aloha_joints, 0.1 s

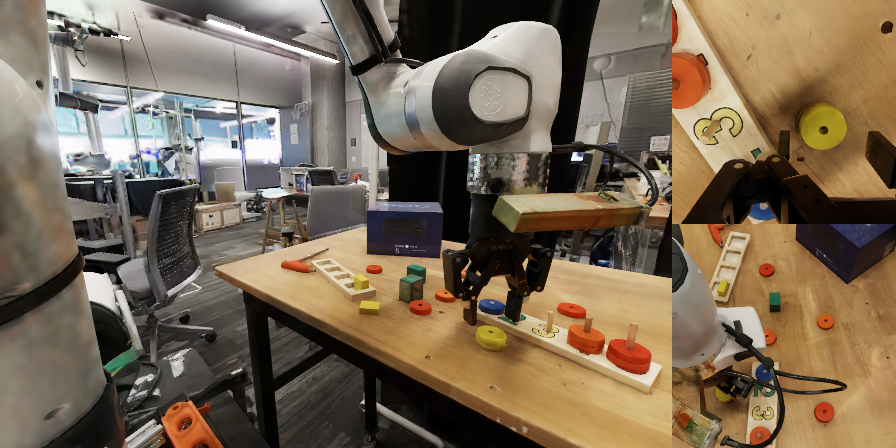R joints 1 5 -18 -140 4 145 -78, 465 -141 42, 0 0 -100, -85 53 0, 54. Camera 64 -299 254, 62 75 -21, 77 -64 -2
[0.017, 0.092, -0.310, -2.448, 0.078, 2.535, -1.367, 0.66]

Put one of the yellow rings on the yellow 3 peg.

[0.015, 0.125, -0.306, -2.458, 0.097, 2.580, -1.388, 0.66]
